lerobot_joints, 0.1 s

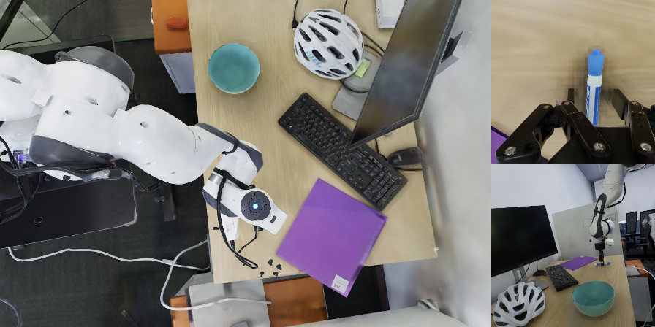R joints -24 60 -7 -98 16 157 -43, 532 -331 13, 0 0 -100, 1 100 0, 52. Camera 501 -348 1136, 3 15 -99, 98 -20 0
{"j1.pos": -24.2, "j2.pos": 59.7, "j3.pos": -7.2, "j4.pos": -97.9, "j5.pos": 16.4, "j6.pos": 157.5, "j7.pos": -43.2, "grip.pos": 59}

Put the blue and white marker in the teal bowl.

{"j1.pos": -24.2, "j2.pos": 59.7, "j3.pos": -7.2, "j4.pos": -97.9, "j5.pos": 16.4, "j6.pos": 157.3, "j7.pos": -43.2, "grip.pos": 55}
